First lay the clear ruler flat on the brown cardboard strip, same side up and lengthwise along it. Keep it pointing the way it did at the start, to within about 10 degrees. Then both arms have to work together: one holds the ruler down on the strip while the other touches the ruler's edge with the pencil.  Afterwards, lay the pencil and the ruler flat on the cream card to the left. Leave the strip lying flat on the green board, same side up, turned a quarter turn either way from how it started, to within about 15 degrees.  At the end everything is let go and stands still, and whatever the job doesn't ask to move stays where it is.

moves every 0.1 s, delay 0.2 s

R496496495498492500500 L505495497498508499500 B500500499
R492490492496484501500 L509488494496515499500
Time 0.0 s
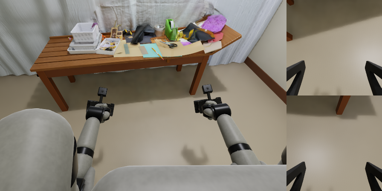C546 R591655385517565574597477498089e578602267 L444657383484567573597524499089e455603266

R493489488494481500500 L508485492495519500500
R495493485493482500500 L508487491494519500500
R491493486493481500493 L507487491494518501494
R492492486493481499493 L508485493494519501494
R493491487494481498494 L509482494495519501494
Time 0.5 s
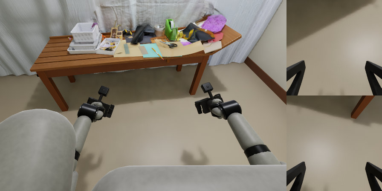C546 R586649381496570572594478527088e589599263 L448653379504573569593522471088e444599263

R493490488494481498500 L507483493495519501500
R493487490495481498495 L508484493495519502500
R492484492496480498500 L508483494495519503500
R492485491496480498495 L510481495496519503500
R492486490495481497500 L508481495496519503500
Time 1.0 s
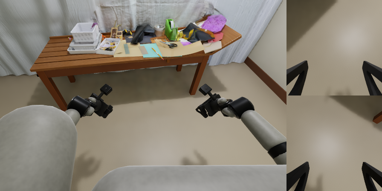C546 R581647373475578558579481559078e602589262 L454647374524580555578518440081e431589264

R493485490496481496500 L508483494496519503494
R493484491497480496500 L507483494497519504494
R494485491497481496495 L507482495497519505494
R493486490497481496495 L507482495497519505500
R492486491497480495494 L507481495498519505500
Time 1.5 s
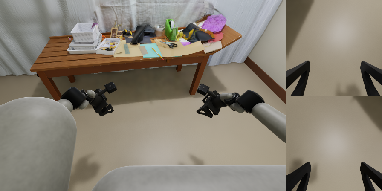C546 R576641367462583540553484583073e611578263 L460640369537585537553514416075e423577267

R494486491497480495500 L506482494498519505500
R494485491498481495500 L506484494498519505500
R495485491498481494500 L507483495498519506500
R493486489498481495494 L506484494498518506494
R492485491499481495494 L507483495499518506494
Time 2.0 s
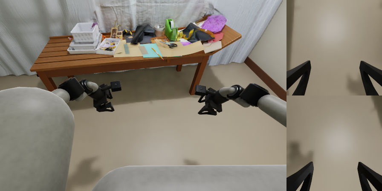C546 R571636361458588521521486597066e615569266 L465633365540590519519512403073e420568271

R494486491499481494495 L506484495500518506494
R493486490499481494500 L506484494499519506500
R493486490500481494500 L506485493499519506500
R493486490500480494500 L507484495500518506500
R493487490500480495494 L508484495501519506500
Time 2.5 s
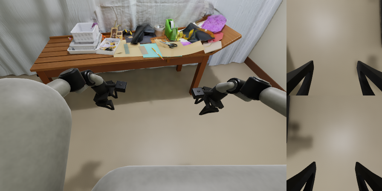C546 R567631355462592505486488598058e616563269 L469626361535594503485509402064e419562275

R494486491501481495494 L509484495501519506500
R493487491502481494494 L509484495502519505494
R493487490502481494500 L509484494502519505494
R493487489502481494500 L510485494502519506495
R494487490502481494500 L511485494502519505500e503481510
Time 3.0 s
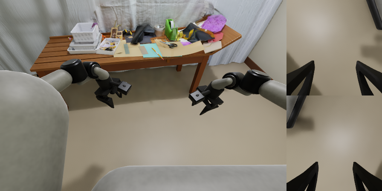C546 R562625349471595495452490587050e616560271 L473620357525597494453507412060e420558278

R494487490502480495494 L512483494503519505500e503478510
R494487491503481495494e500483507 L507481498504518505500
R493487491504481495495e500481507 L508480498505519504495
R494484493505481495500 L509484495504519505495
R496483495505481495500 L511486493504519505495e504479508
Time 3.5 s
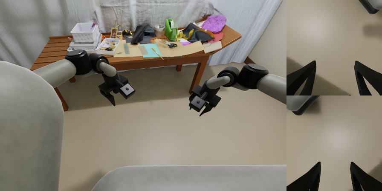C546 R557621342482598490425493565043e616556273 L478614353514599491426504433056e421551282

R495487491504481495500 L511485494504520504500e505475508
R493489490504481496494e499484505 L509480499506519503500
R493488490505481496494e499481505 L508480501507518503500
R494484494506481497494 L510484496506519503500
R495484495506481497500 L511485494505519503500e505479505
